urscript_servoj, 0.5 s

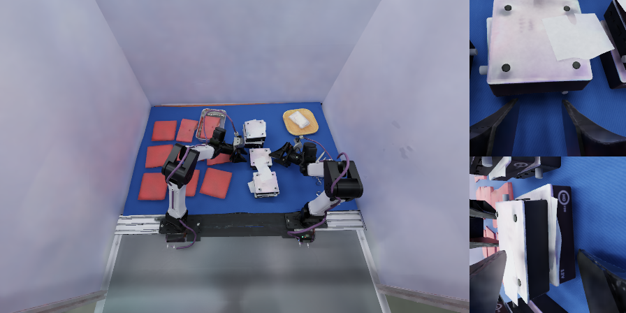R joints -3 94 28 31 -45 45, 332 -185 60, 62 67 -41, -2 -51 -86, 71. L joints -27 118 66 12 63 32, 338 -28 64, -10 -95 -29, -99 8 8, 43. Camera -140 45 955, 47 -1 -88, -4 -100 0
servoj([-0.0482, 1.6394, 0.4900, 0.5491, -0.7795, 0.7786]) # right
rq_move(47) # right
servoj([-0.4676, 2.0591, 1.1518, 0.2114, 1.0997, 0.5654]) # left
rq_move(129) # left

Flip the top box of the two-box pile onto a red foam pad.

servoj([-0.0916, 1.6344, 0.4949, 0.5983, -0.8861, 0.8711]) # right
rq_move(44) # right
servoj([-0.6077, 2.0583, 1.1516, 0.3725, 0.8412, 0.4241]) # left
rq_move(131) # left
